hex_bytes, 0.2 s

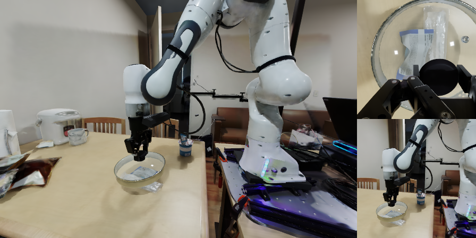R -152 261 448, 1 100 0, -34 0 -94, 55. Camera 387, 0 23 97, 100 -1 0

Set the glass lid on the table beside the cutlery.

7E27FA802800800800D33
